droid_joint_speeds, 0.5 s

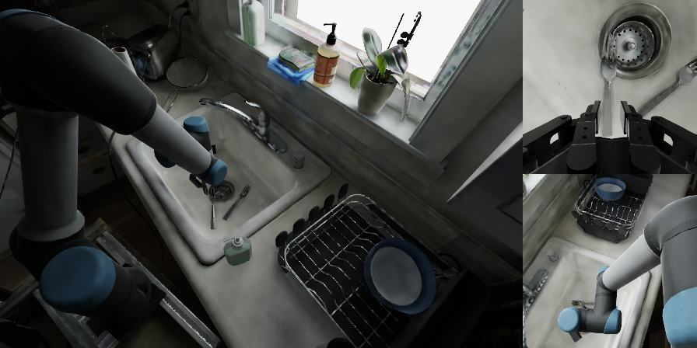R joints -181 -57 125 -147 -100 -42, 435 81 -93, -19 -17 -97, 66 -75 0, 23. Camera 83 -382 744, 50 32 -80, 54 -84 0

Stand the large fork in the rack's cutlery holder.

[0.00, 0.03, -0.01, -0.01, -0.01, 0.00, 0.73]
